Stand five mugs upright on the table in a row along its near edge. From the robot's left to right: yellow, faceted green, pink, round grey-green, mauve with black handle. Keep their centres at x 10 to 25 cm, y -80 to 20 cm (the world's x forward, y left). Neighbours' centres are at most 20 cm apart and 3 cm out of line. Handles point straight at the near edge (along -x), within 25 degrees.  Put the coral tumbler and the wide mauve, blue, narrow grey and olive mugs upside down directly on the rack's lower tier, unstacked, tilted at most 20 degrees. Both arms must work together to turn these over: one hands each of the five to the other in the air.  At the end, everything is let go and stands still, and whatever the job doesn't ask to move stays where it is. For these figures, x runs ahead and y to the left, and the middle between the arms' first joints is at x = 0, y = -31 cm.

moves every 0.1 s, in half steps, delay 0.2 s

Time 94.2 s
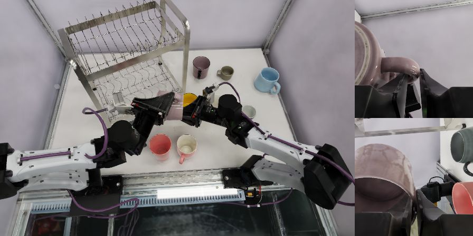C562 R494658340410516540514599491006 L490627340538490592508401486016

R497496492 L496490502500498494490
R497496492 L496490502500498494490
R497496492 L496490502500498494490
R497496492 L496490502500498494490
R497496492 L496490502
R497496492 L496490502
R496498494 L496490502
R496496494 L496490502500498494490
R497498492 L496490502
R496498494 L496490502
R496498494 L496490502
R496498494 L496490502
R496498494 L496490502
R496498494 L496490502
R496498494 L496490502
R496498494 L496490502
R497498492502496500533 L496490502
R497498492502496498533 L496490502500498494490
R507506492498496498528 L498488498
R521530513489506489500 L503488490502506496490
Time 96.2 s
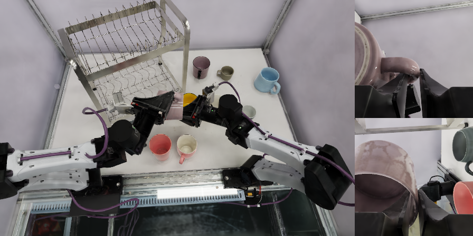C562 R493656337408513537512599496023 L489627341536490593507401487016

R539540515485506487500 L503492492504504502490
R555544512483506487500 L501498492502504504490
R573556519479510483500 L494516500499496518490
R582570528475516478500 L488536505496490532490
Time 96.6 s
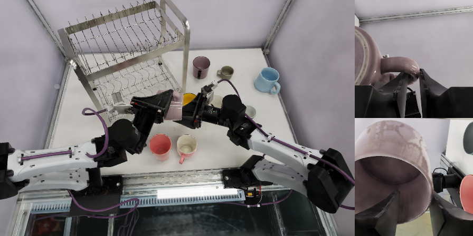C562 R495652334405508531510599502038 L489626342534490593504401488015

R587588552472524468500 L475568514490480559490
R588602568469528460500 L465594520484474581490
R598612593463536449500 L450606527479468601490
R611602610464540443500 L436616534476464615490
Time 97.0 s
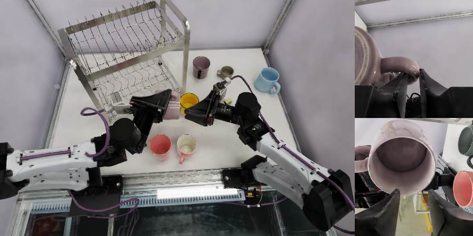C562 R506652337407509535512599507039 L487628343529495595514401490015

R632586623466544440500 L427626541471462624490
R652588623462544435500 L419636543467462632490
R667590612458542435500 L411640540461464632490
R674588596456538435500 L401636537457464629490
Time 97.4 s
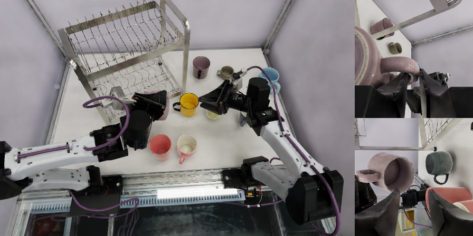C562 R521657355418528550534594501039 L481637349512512599551414505015

R678586586456534435500 L392634531453462625490
R685590579455530433500 L382632524453460623490
R687594573453528433500 L387618510458464609490
R692598567451526432500 L388600498465468598490
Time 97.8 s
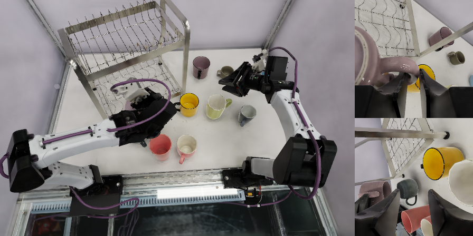C562 R544660377438550560557582491039 L475654358486531594582451529015

R692600561451526430500 L405564487477478577490
R695600557451526430500 L419532484488486561490
R695600553451528428500 L433506483495492550490
R697596552453532429500 L441492484499496544490
